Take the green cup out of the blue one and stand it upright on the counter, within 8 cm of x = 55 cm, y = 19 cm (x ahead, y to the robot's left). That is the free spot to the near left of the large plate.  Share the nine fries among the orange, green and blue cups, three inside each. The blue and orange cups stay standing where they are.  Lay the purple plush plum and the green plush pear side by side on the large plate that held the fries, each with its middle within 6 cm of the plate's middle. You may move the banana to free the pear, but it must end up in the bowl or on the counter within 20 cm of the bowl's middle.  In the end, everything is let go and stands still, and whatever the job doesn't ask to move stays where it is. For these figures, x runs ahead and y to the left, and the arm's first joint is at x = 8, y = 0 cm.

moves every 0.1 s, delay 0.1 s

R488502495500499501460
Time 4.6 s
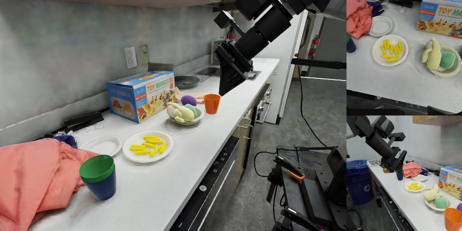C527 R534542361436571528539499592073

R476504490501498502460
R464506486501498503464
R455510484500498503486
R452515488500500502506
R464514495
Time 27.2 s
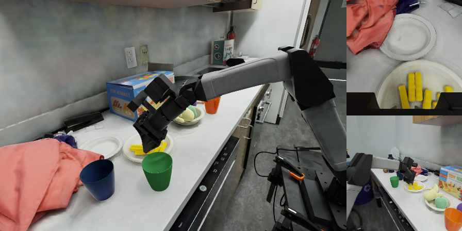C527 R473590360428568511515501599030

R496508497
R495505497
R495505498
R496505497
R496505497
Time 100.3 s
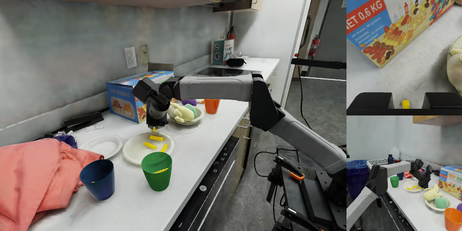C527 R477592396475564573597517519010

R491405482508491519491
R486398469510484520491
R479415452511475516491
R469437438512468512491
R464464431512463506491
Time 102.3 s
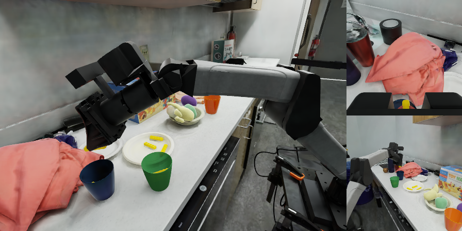C527 R449562325412548502503501600010

R501505491501495497491
R499503492501496499491
R500505492500496498491
R500506492500497498491
R500506493500497498491
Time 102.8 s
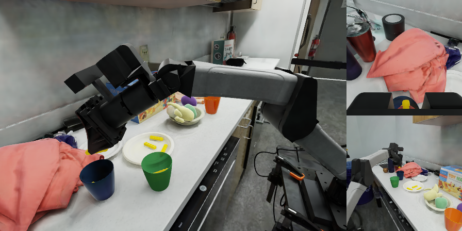C527 R449562325413550500500500600010

R500505494
R500503496
R500500498
R499498500
R499497501
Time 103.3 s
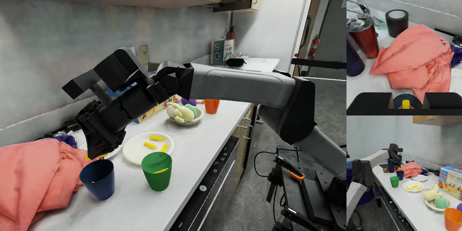C527 R450564323414552498497500600010

R499497501
hold
hold
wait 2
R495509501
R490516501500501501491
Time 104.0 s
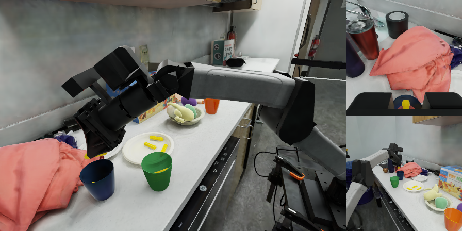C527 R449564323414551498497500600010

R489522501
R488524501
R491523501500501500491
R493515501500501501491
R493509501
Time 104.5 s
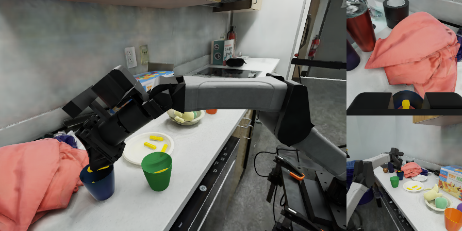C527 R448574323417555498497500600010

R494510501500501502491
R496508501
R495498501500501503491
R495496501500501503491
R495496501500501503491
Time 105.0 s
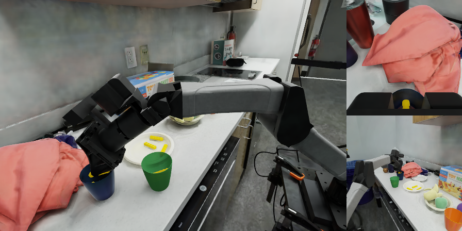C527 R448578323418557498497500600009

R495496501500501503514
R495496501500501503513
R495496501500501503513
R496497501500501503500
R497498501
hold
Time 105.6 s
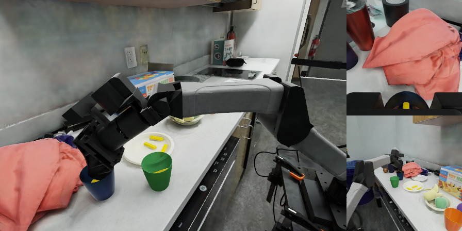C527 R447577323416554498497500600023

R501503500
R504489500500500501500
R505474500500500502500
R508449505500501507540
R511426510499502511540
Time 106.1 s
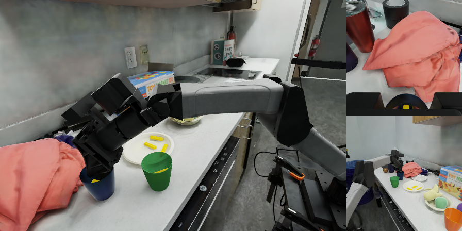C527 R446575323415553498497500600029

R529439528499506503529
R547448545498509496508
R562457560498513489500
R569470568497515484500
R571485565497514481500
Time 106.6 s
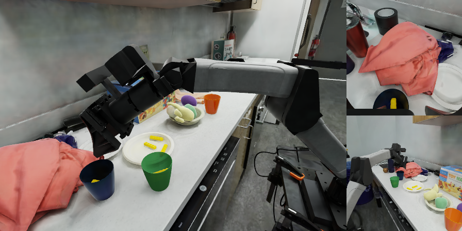C527 R454563334416554504505500600065

R574499558496513477500
R573511549495512474500
R572516544495511473500
R560521532495508475500
R547531522495506476500
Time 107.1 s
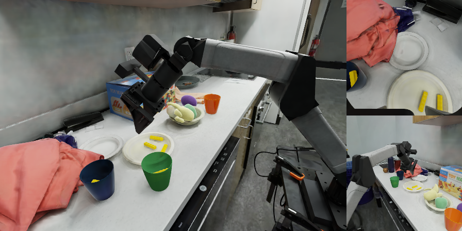C527 R476566358434573515523501597065

R533541510495503478500
R524549503495501479500
R520541499496500482500
R517528499497500487500
R514512500498500492500
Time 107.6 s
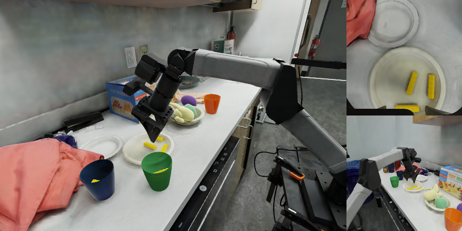C527 R483580363451586513528501596065

R511501501499500495500
R511499501499500496500
R510499501499499496500
R510499501500499496500
R510499500500499496500
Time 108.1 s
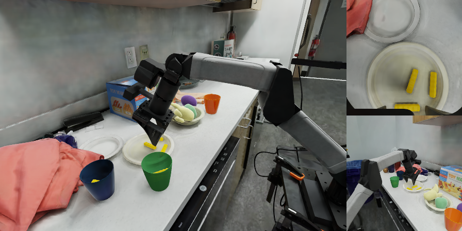C527 R484582363454588512528501596065

R508499500
R505499501
R503499501
hold
hold
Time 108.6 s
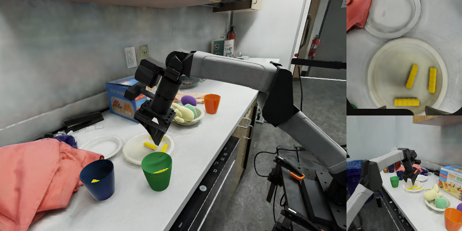C527 R486582362456589512526500596065

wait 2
R500509501499501499500
R500515501499500498500
R499518502
R495513503500500500500
R491507504
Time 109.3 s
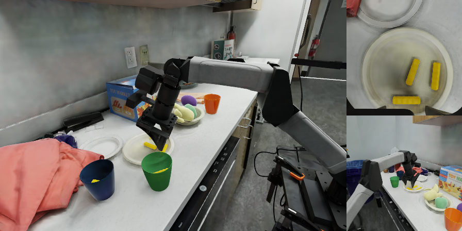C527 R489587362462592510526500597065

R489504504501500504500
R490505503501500504500
R491507503500500503500
R492509503
R491507503500500503500
